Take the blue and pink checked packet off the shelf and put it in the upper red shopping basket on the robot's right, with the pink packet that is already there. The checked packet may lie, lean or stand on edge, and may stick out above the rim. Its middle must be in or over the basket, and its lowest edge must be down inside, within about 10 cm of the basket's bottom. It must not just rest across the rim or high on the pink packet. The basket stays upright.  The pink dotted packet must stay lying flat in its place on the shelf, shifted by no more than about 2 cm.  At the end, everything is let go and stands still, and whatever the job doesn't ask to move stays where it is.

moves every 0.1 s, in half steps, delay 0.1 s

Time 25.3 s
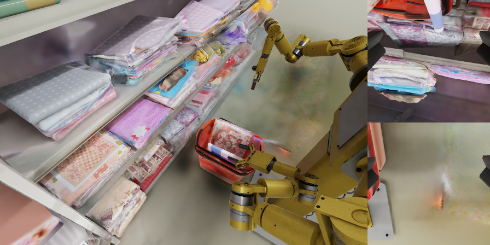C547 R623691511502600501553498585091e671638521 L566711390447553566432519429085e551658313

hold
hold
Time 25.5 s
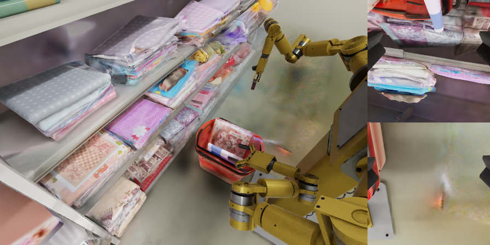C547 R623691511502600501553498585091e671638521 L566711390447553566432519429085e551658313

hold
hold
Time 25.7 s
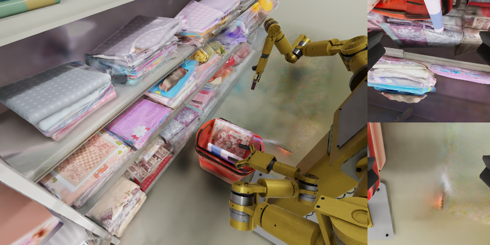C547 R623691511502600501553498585091e671638521 L566711390447553566432519429085e551658313

hold
hold
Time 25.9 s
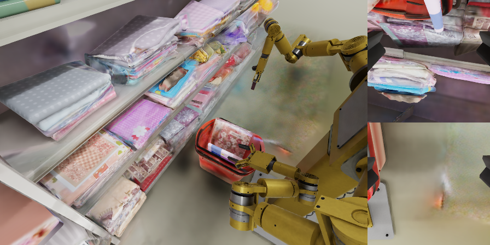C547 R623691511502600501553498585091e671638521 L566711390447553566432519429085e551658313

done
